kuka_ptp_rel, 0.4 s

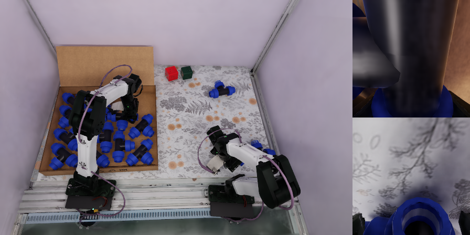R joints 26 72 29 -50 21 -108, 160 -295 27, 11 -34 -93, 73 66 -15, 87. L joints -19 118 87 -61 5 -111, 348 173 42, -8 -7 -99, 99 5 -9, 55. Camera -182 3 989, 50 -5 -87, 3 -100 7

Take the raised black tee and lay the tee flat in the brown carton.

R: PTP_REL {A1 0.08, A2 -0.19, A3 0.01, A4 -0.16, A5 -0.06, A6 0.29}
R: GRIP(86.1)
L: PTP_REL {A1 0.02, A2 -0.06, A3 0.05, A4 -0.04, A5 0.00, A6 0.02}
L: GRIP(39.7)
